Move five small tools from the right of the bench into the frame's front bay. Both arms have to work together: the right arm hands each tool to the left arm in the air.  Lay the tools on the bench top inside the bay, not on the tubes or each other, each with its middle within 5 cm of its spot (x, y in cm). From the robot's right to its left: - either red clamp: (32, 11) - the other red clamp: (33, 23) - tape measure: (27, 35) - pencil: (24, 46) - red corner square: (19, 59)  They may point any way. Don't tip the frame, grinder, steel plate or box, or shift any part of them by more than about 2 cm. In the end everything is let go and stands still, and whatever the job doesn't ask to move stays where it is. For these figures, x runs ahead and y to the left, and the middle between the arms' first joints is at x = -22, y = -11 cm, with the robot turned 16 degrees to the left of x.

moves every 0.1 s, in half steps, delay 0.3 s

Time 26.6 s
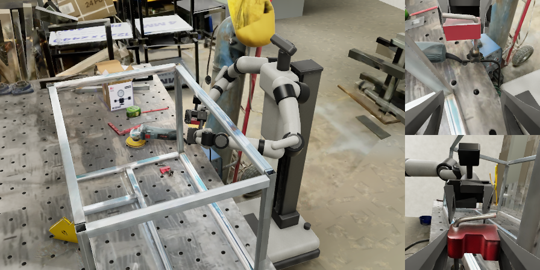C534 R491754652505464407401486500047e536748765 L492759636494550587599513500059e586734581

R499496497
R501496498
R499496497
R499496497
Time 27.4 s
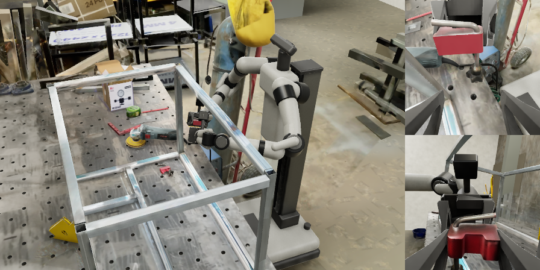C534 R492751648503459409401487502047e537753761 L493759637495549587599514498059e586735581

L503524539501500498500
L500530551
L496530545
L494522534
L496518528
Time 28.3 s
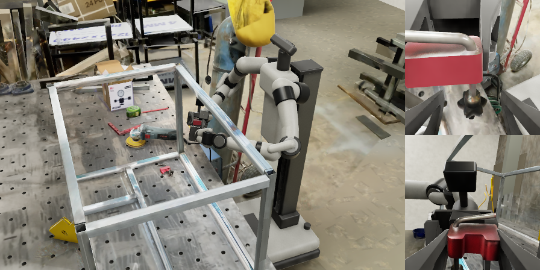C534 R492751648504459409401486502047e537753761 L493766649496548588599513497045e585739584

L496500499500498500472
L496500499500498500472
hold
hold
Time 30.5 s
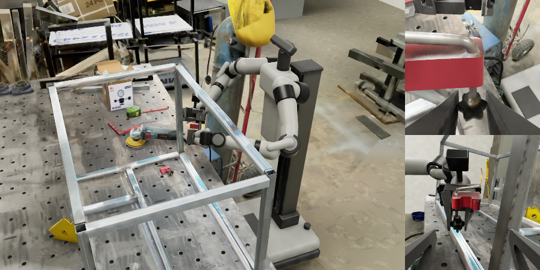C534 R480759667495481402401488507075e537737772 L488768639493560580599512500028e582736583

R414494530546520498500 L471510462477498498490
R419490528543520499500 L472510460477496498490
R419488528539520497500 L470510459477496500490
R423492529537520497500e486488493 L471510457477498500490
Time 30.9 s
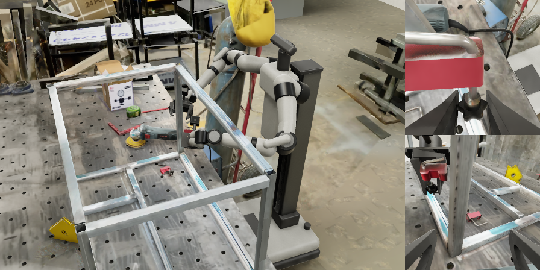C534 R463760674482516403402487516075e533721775 L482771630491572569599512501028e578733584

R421492529537520497500e481500487 L474510461477498498490
R430498523536518496505 L474510461477498498490
R432500524534518495505 L473508463475498499490e474468507
R429494525534520495505 L474508461475500499490e474466507
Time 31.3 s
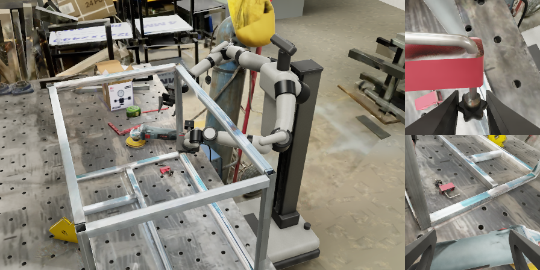C534 R447758680469543415405482526075e530715773 L476774621490582556599511502028e573730585

R429492525534522495500 L470504459476500502490
R426494526534524493500 L471502457476498502490
R424494532534526493500 L476506461475500499490
R424496538532530493500 L480510463476502496490
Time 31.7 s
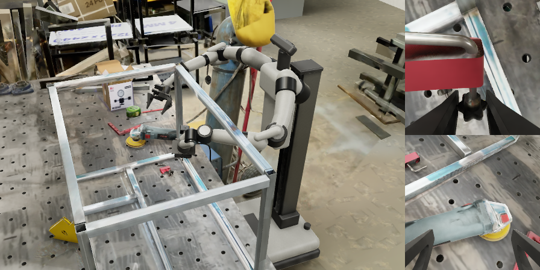C534 R432759687459564435409478536081e524716766 L471777613491591541600510502028e568726587

R425496543530534494500 L478508460475502497490e470472517
R432504552522538493506 L478506462475500497490e472470518
R440510559515542495506 L474500461475502499490
R454518573505548498505 L474500461476502502490
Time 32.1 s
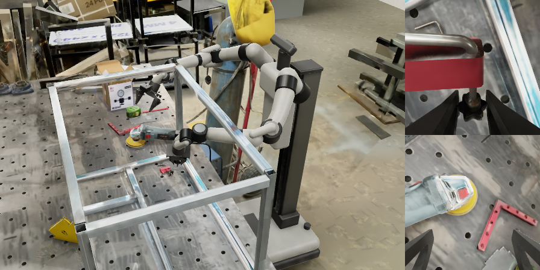C534 R416760698451580465418472550081e516715755 L468781604493597524600507501028e563723590

R466522581497550501500 L478504462477502500490
R486534584489548502500 L481512463477502498490
R502546588483548500500e512576515 L483510466477502498490
R518556579478544501500e522594521 L482508468477504498490e471482528
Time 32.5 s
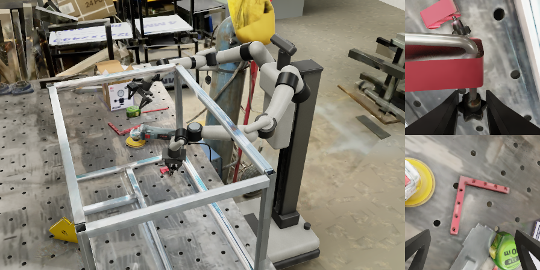C534 R405761712443581485438469572088e511718746 L463782595494600507600506500028e558719594

R520554573479542505500 L480510467477504498490e467482531
R527560565477540504500 L477508468479502499490
R527560565475540504500 L478510473481502499490
R526562563475540504500 L480514478483504500490
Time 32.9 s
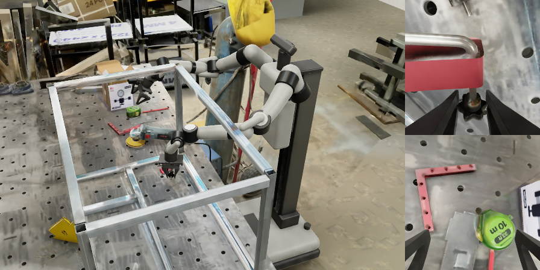C534 R405766730436577494467479592088e514732748 L461786588498600491600502498028e552718598

R525566560475542504500 L482516479485504501490
R510564538482528502500 L485516484489502502490
R495558515489516502500e504534461 L488518491493502502490
R487540502496506501500e495516462 L492520497
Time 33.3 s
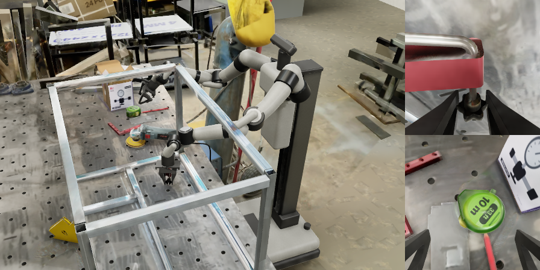C534 R410776745432573502498495600088e520747747 L459790582500597478600499497028e547718604

R485532495 L496522499
R488516491 L498514499
R492498497 L497504501
R497498497 L496498501
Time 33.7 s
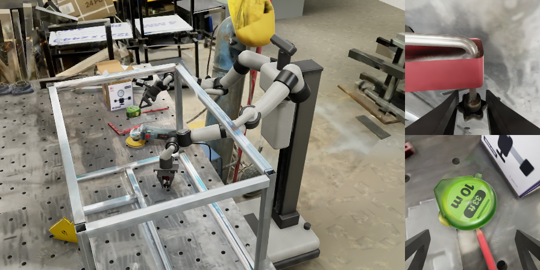C534 R409786748432573504505499600088e521752742 L457793580499597474600500496028e545718607

R497498497 L496498501
L496498501
L496498499
hold
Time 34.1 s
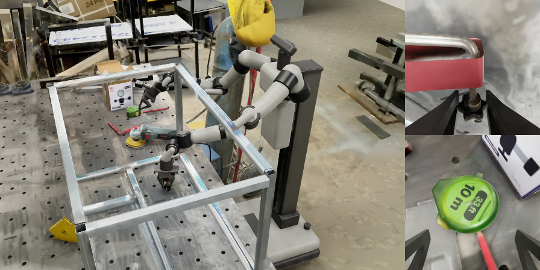C534 R408786748432573504505499600088e520752741 L457794580500597475600499496028e544719608

hold
hold
hold
hold
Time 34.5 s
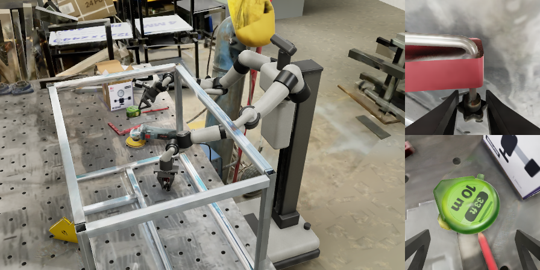C534 R408786747432573504505499600088e520751740 L457794580499597475600500496028e544719608

hold
R485522495501502504500 L500512500
R470544489502504507500 L498522499
R471558487 L501528503
R474552490 L502528505503502497490
R477526498e478476473 L501520504
R479512499e481478476 L501516504
R489506494497502503460 L498510506500502500532
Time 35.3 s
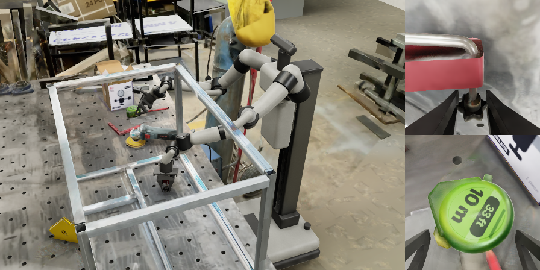C534 R402797746430571506506498600088e517749737 L457798579499597475600500495028e543721610

R497502497497502501460 L498506506502500501532
R500500500498500499460 L500502500500500500528
R502502501500500500460 L502502501500500500508
R502500501500500500460
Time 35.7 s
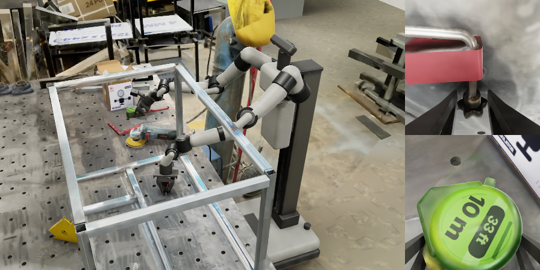C534 R400798746429570506506498600083e514746734 L456800580499597476600500495052e542722612

hold
hold
hold
hold
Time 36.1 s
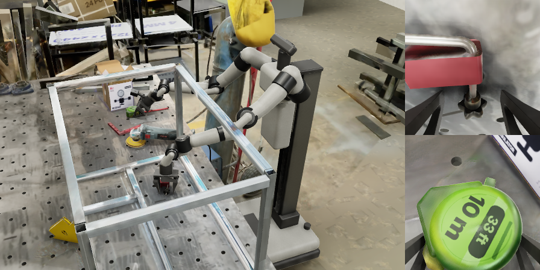C534 R400798746429570506506498600083e514746734 L457800580499597476600500495059e542722612

hold
hold
hold
hold
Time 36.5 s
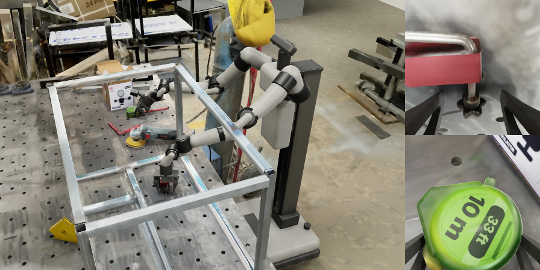C534 R400798746429570506506498600083e515746734 L457800580499597476600500495059e542722611

R498474499 L499482504
R500448500 L500464506
R502424494496498505490 L497424509
R504404495493498512490 L497396509
R518416481488492517490 L509402516511508504500
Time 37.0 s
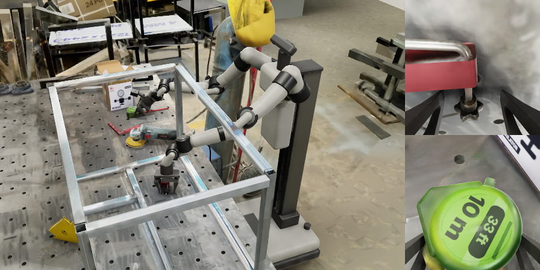C534 R401797744431573503505500600083e516748735 L458799582500597477600499495059e543719610

R531442467483486517490 L521420525523514508500
R545460453477482517490 L540442525531518509500e573482422
R554466445474480518490e556566499 L547456534536524511500e575492429
R555458437470478525490e562566493 L549464541541526515505
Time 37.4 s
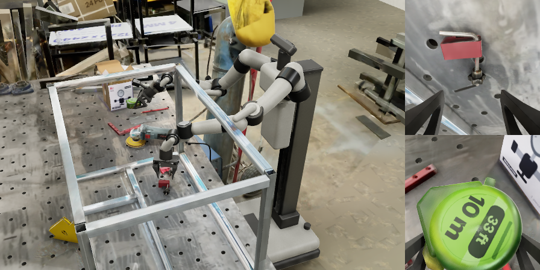C534 R404779739424564493499509600083e521755737 L457780589492599486599506489059e550711601

R557456425467476526490 L544466542543526518505
R564462423464474527490 L544466544542526520508
R567460429464474529490 L540466547541526521506
R569460427464474529490 L542470549540526525509
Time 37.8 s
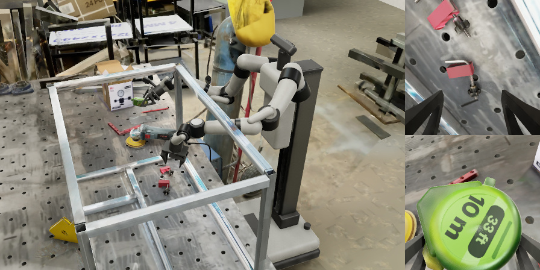C534 R416772726419549468481528594083e534767738 L466772598483597517594521475063e564709589

R572460426464472529490 L542470549539526527506e548532475
R575460427464472529490 L542470549539526527509e542538479
R576462432466474530490 L541474551538526529506
R580464431466472530490 L542476554538524531509
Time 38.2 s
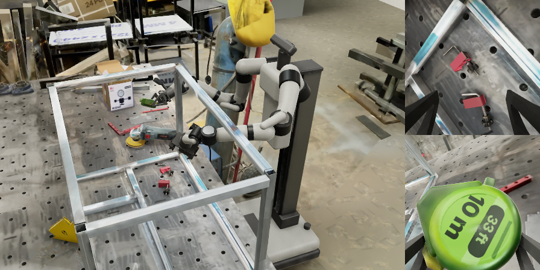C534 R430765710421522443456545578083e548777736 L474764610473583548582546467074e574712583

R584464426466470530490 L540470555539524533506
R585464431466472530490 L536466554538522537508
R586464433466472530490 L537466556535522538506
R590466435468472529490e557508502 L538472559533522538500
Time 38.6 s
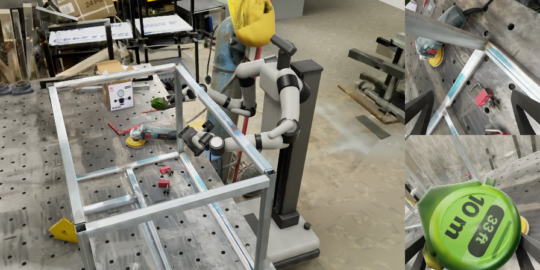C534 R447759696433491426433550555083e563782733 L482757621467559574563572471084e580719580

R591466437468472529490e552504504 L536470560534522540500e508584514
R594470436470472530490 L534470570534522540500e501600526
R594472436470472530490 L533474578535522538500
R587472436473476528490 L523484572528516529500
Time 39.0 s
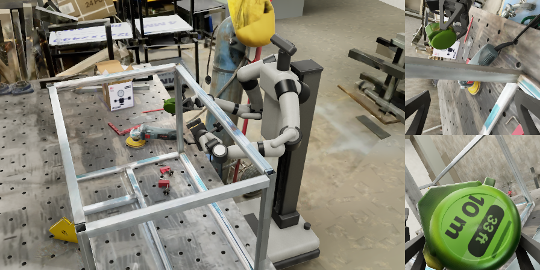C534 R465753682453462420415544529083e574785730 L488748632466528590535592484089e583730582

R580474438475478527490 L512484560520510520500
R558484447483486517490e507500498 L505488544510506512500
R537490456490492511490e501498504 L501492532505504508500
R517494476495496507490 L497498514
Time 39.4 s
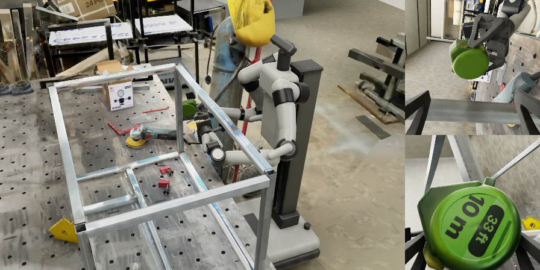C534 R483748668478440423405530503083e581785729 L493745646473503596514599501089e582746587

R503498492
R499492502
R499490502
R499492502
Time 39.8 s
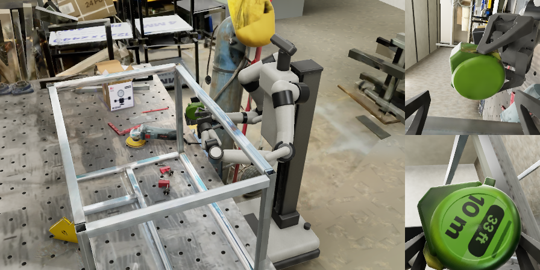C534 R488748662483436425404527498083e582785729 L493743650475499597511599503089e580750590

R499492502
R499494502
hold
hold
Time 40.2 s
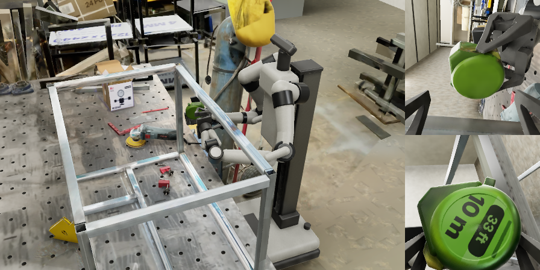C534 R488747662484435425403526498083e581785729 L493743650475500597511599503089e580750591

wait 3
L493504530
L485510558498500499500
L482510572
L484512573
L487508559
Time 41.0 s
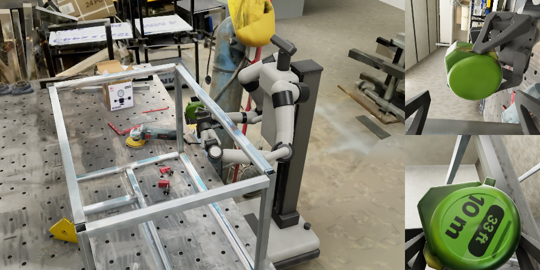C534 R488747662484435426403525498083e581785729 L491744654474500597510599503089e579752593

L491504548
L495504526497500497460
L498506510497500497460
L499506504497500497460e502508505
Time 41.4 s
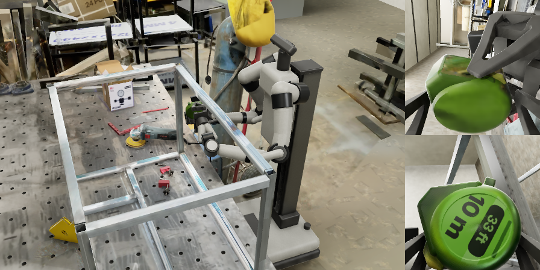C534 R488747662484435426403526498083e581785729 L488745666475499597510599503089e576757597

L499506504497500497460e502508505
L501510504499500497460
L501508503
L502504501
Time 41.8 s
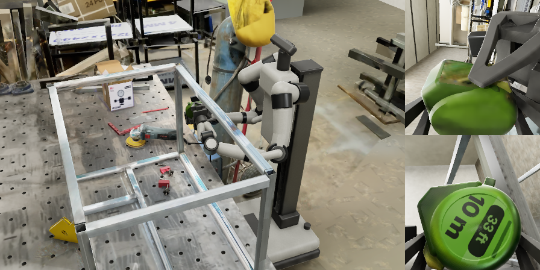C534 R488747662484435426403526498083e581785729 L488745667475500597510599503077e576758599

L501504503
L501506503
L501506503
L502504501
hold
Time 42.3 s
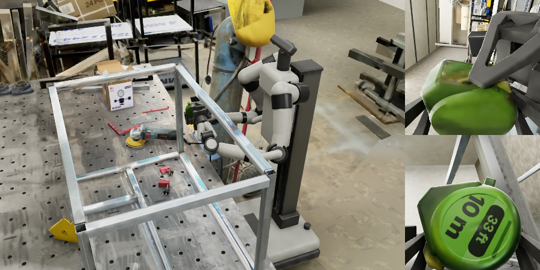C534 R488747662484435426403526498083e581785729 L488745667475500597511599503077e576758599

hold
R503498499500500500514
R501498498500500500507
R501498498500500500506
R500504500 L496492499
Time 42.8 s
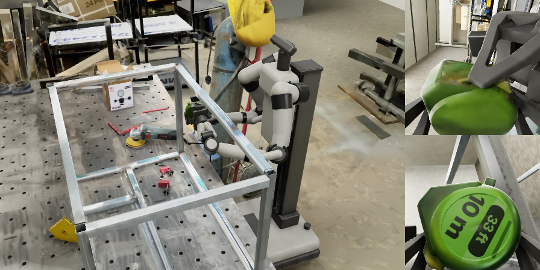C534 R488747663484435426403526498083e581785729 L488745667474500597511599503077e576759599

R500508500 L495488496
R500508500 L497488497
R500508500 L497490497
R504528523 L504496476494500498490
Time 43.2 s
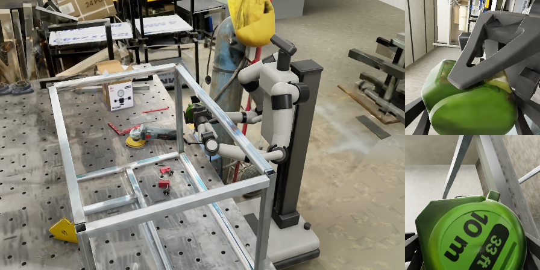C534 R488746662485435426403524499089e581785729 L489747668475502597512599502077e577758599

R510548544 L512500455489498494490
R505568574508506495500 L517508430479496488490
R501580585516508487500 L524512422472498483490
R489572590523512477500e538480565 L526512418468498482490
R481562582531516467500e535476568 L528516419467498479490e530424452
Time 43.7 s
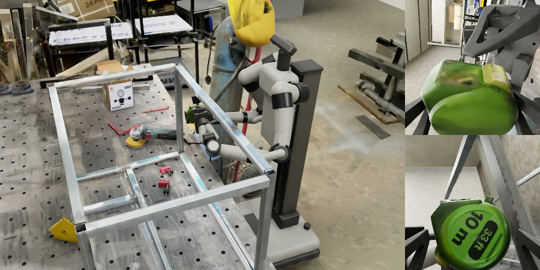C534 R489751671483435426403525500090e585784732 L491749660475510596518598494077e580752593

R474552578538520465500 L527520420465498479490
R473546575536520466500 L523522419463496478490
R471548574536520464500 L516520414463492478490
R469546574536520464500 L511518410463490480490
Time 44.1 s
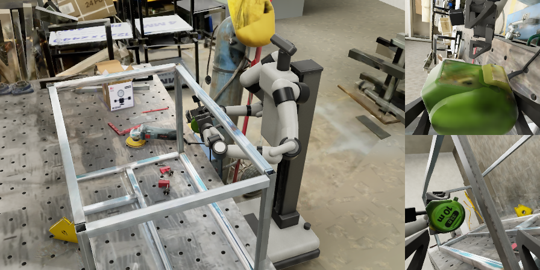C534 R485763690463455419411541518090e591781742 L496753643477536590532591472077e586737583

R469542572536520466488 L505520410464490481490
R467540573536520466488 L500520413464488481490e507466492
R464536574538520467486 L493522414464484483490e506478496
R462530574538520467492 L490520416465484485490
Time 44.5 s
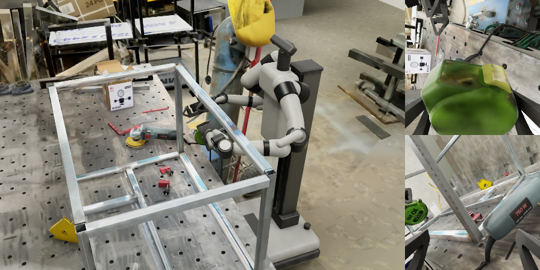C534 R478772706443488419427554543083e593777749 L500759626480562576546574452077e589725578

R460528575540520468488 L483524413465482485490
R459528579539520469492 L477524413464480487490
R453524581539520469488 L473526418464480487490
R452522580539518469492e422476540 L469526423466480488490
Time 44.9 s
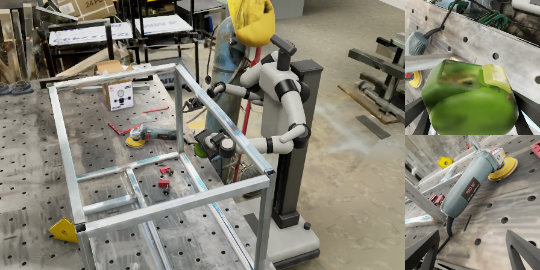C534 R471779720433524429449555566065e586775754 L498765608481581555561554442077e589720578

R447514581542516473488e412466542 L462524424467480490490e471516509
R446512583544516472492 L460524424467478492490e469518510
R440506578544512473492 L456524429469478493490
R430496581545510476500 L460528430469480493490
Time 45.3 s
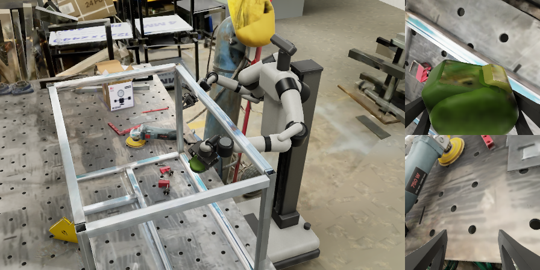C534 R462784737434555449470543585049e571771760 L492772591484594530574532441077e585720578

R418480579545502480500 L456524433470480495490
R410466567543496486500e398380552 L454522434472478496490
R411456552536488496500 L454524439474480495490
R413452541529484502500 L457526444474482495490
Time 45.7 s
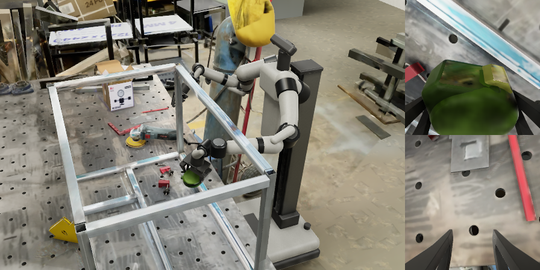C534 R449787750445579472481521596041e552759767 L485780576486599506584515448077e577723582

R428476527520486503500 L461528454478484496490e447500529
R438494518513490505500 L464530464482486498490e450498531
R459512508508496503500 L470524478487492502490
R477522504 L479524492493496502490
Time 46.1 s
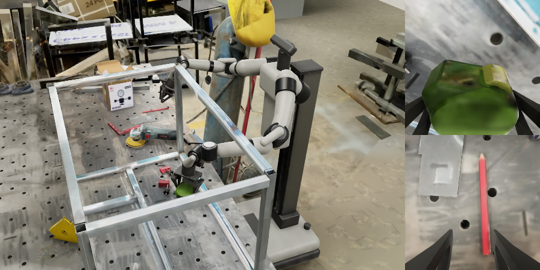C534 R433783756450585483471503596041e537739773 L478788564492599486591501458077e568726587

R487510502 L486510497
R493502502 L492500497
R495496507 L495492496
R495496507 L496492494
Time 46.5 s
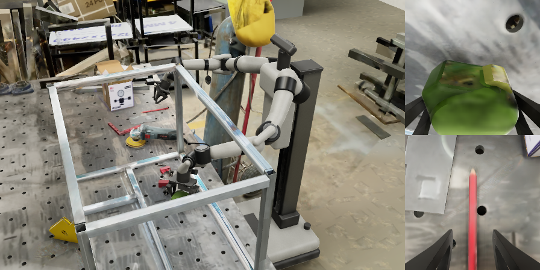C534 R428787756450585484469500595041e532734771 L474794561494598480592498461077e562727590

R498498506 L495492496
R497498508 L495492496
R498498506 L497492497
R499498504 L497494497
L496496499
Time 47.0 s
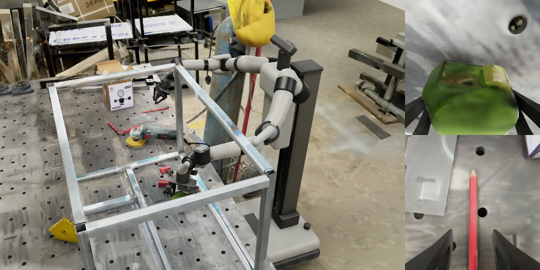C534 R428787757450585484469499595041e531734771 L474794561494598480592498461077e561727591

L498496499
hold
hold
hold
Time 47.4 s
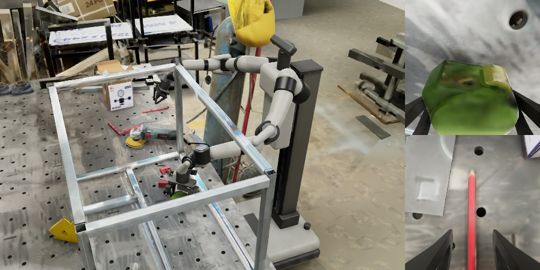C534 R428787757450585484469499595041e531734771 L474793560493598479592498462077e561727591

hold
R489528496499500504500 L500512500502500501490
R476554489500498506500 L501522498
R481566482 L501526498504502501490
R483558481 L502526501
R481530489 L501520503
R482516491 L499514504
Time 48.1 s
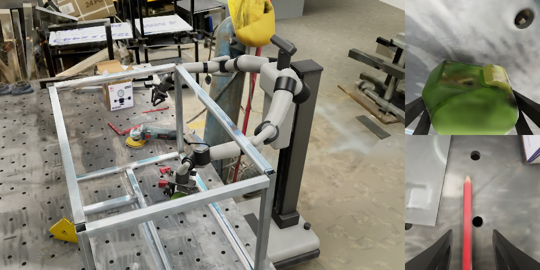C534 R425796756448584485469498595041e530736768 L473795560492598480592500462077e561727592

R491510495499500504460 L499510502504502501514
R499508496497500501460 L502506501503502499513
R503506497498500499475 L504504499501500498512
R503502499500500500489 L505508504
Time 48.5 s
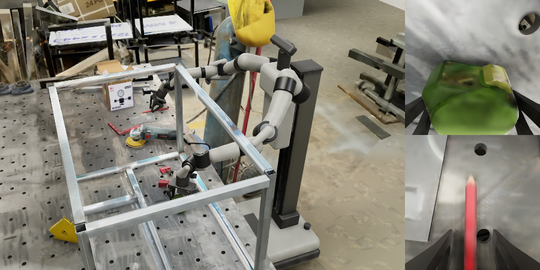C534 R421800755447583484469498595025e527739765 L473798560491598481592501461077e559728593

R503502499500500500489 L508514501
R503504499498500499489 L508514501
R503504499 L508510501
L506506502
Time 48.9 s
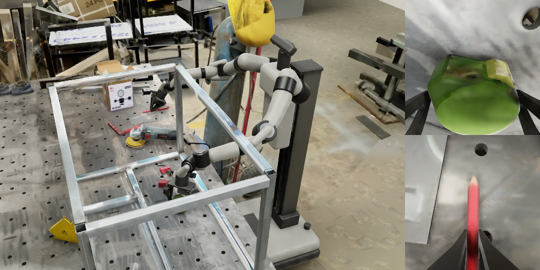C534 R421800755447583484469498595011e528739765 L472797560490598481592501461089e559727593

L504504501
L504504499
L503504499
hold
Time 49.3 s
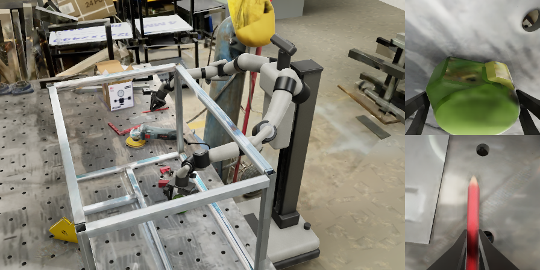C534 R421800755447583484469499595011e528739765 L472797560491598481592501461089e559727593

hold
hold
hold
R500478500 L501474504
R500454500 L503450510
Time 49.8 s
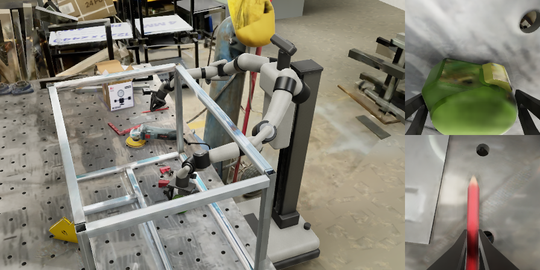C534 R421800755447583484469499595011e528739765 L473798560491598481592501461089e560727592

R505420487496498501490 L506422513501498503500
R508400477490496505490 L509406512503494503500
R520410452476488506490 L510428531517484506500
R537440435469484504490 L513458552529474508500
R550466420463482501490 L519492564537472505500
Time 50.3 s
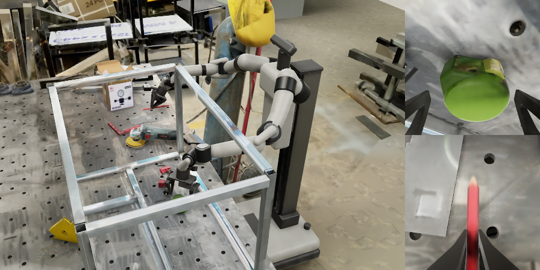C534 R423787750446581477467504594011e530737768 L474785565491598485592502461089e565726588

R554470411461480503490 L527514567540472500500
R552468410458480504490 L524512568545474499494
R551468408457480506490 L520506567547478500494e532502488
R553468408459480508490 L518498562548480498488e528498489
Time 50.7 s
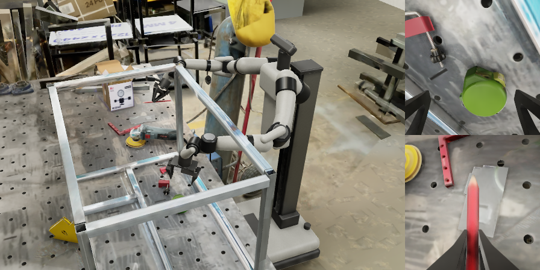C534 R430775736446569452455525586011e536740772 L475778578485599507597516481089e573725584

R553466408457480512490 L517494559548480498491
R553464408457480514490 L513488562549484499487
R554466409457480514490 L517492557553486496491
R556462412458480517490 L519490554553488494487
